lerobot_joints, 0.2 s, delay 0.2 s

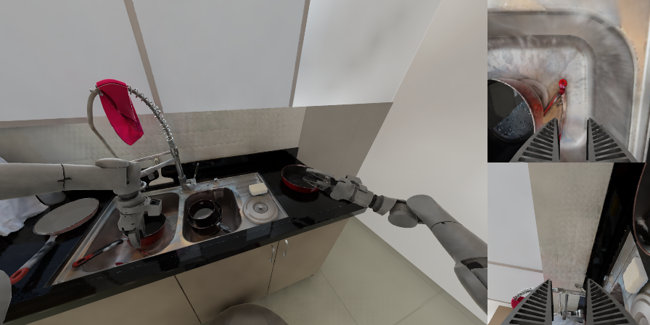R joints -31 -49 1 -56 84 -73 57, 591 -283 180, 58 81 9, 18 -1 -98, 45. L joints -65 79 140 -112 -7 47 -67, 392 472 -22, -11 15 -98, -96 -28 6, 38. Base. Camera 51 26 559, 87 0 -50, 0 -100 0
{"right_j1.pos": -31.4, "right_j2.pos": -49.2, "right_j3.pos": 0.6, "right_j4.pos": -55.5, "right_j5.pos": 83.8, "right_j6.pos": -72.9, "right_j7.pos": 57.1, "right_grip.pos": 37, "left_j1.pos": -64.6, "left_j2.pos": 79.5, "left_j3.pos": 139.5, "left_j4.pos": -111.7, "left_j5.pos": -7.0, "left_j6.pos": 46.6, "left_j7.pos": -67.3, "left_grip.pos": 32, "forward.pos": 0.0, "left.pos": 0.0, "turn_left.pos": 0.0}

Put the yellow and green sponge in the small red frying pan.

{"right_j1.pos": -31.4, "right_j2.pos": -49.2, "right_j3.pos": 0.6, "right_j4.pos": -55.5, "right_j5.pos": 83.8, "right_j6.pos": -72.9, "right_j7.pos": 57.1, "right_grip.pos": 38, "left_j1.pos": -75.0, "left_j2.pos": 73.7, "left_j3.pos": 139.2, "left_j4.pos": -112.2, "left_j5.pos": -14.3, "left_j6.pos": 52.4, "left_j7.pos": -74.5, "left_grip.pos": 33, "forward.pos": 0.0, "left.pos": 0.0, "turn_left.pos": 0.0}
